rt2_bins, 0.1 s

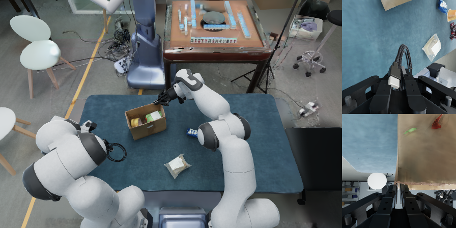R 670 147 163, -21 85 -48, -97 -23 2, 5. L 344 390 157, -8 -68 -73, -5 -73 68, 8. Camera -101 7 1182, 56 4 -83, 3 -100 -2

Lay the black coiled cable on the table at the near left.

0 128 128 128 128 128 128 254 123 131 114 118 129 128 255
